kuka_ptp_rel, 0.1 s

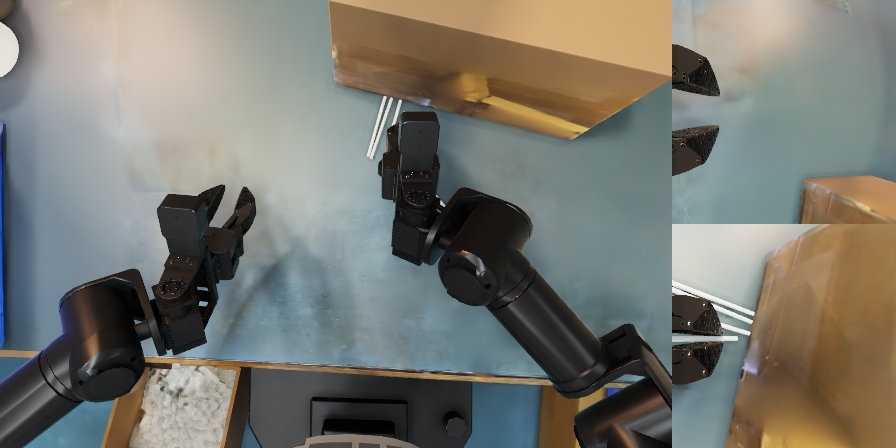R joints -19 -20 43 -101 -63 36 -58, 505 -69 30, 69 0 -72, 0 -100 0, 4. L joints 5 58 -30 -133 77 27 55, 388 203 79, 69 -5 -72, -8 -100 0, 29. Camera 298 -3 871, 5 5 -100, 2 -100 -5

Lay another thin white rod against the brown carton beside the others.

R: PTP_REL {A1 0.20, A2 1.98, A3 -0.11, A4 1.38, A5 0.93, A6 -1.54, A7 -1.90}
R: GRIP(0.0)
L: GRIP(29.9)
